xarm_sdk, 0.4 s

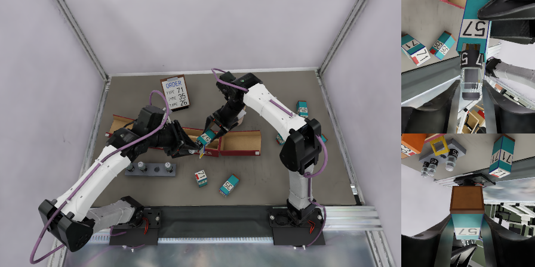R 257 11 209, -24 48 -85, -69 -69 -20, 36. L 188 71 247, 30 -67 -67, 21 -64 74, 30. Camera -157 10 965, 49 4 -87, 0 -100 -5
right.set_servo_cartesian([257.0, 11.0, 209.5, -166.7, 29.6, -38.3])
right.set_gripper_position(328)
left.set_servo_cartesian([187.9, 71.0, 247.1, 132.3, -3.1, 21.4])
left.set_gripper_position(275)

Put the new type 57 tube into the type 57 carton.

right.set_servo_cartesian([254.7, 19.5, 211.6, -166.6, 29.8, -38.1])
right.set_gripper_position(223)
left.set_servo_cartesian([186.4, 71.5, 245.2, 132.8, -2.9, 21.3])
left.set_gripper_position(179)
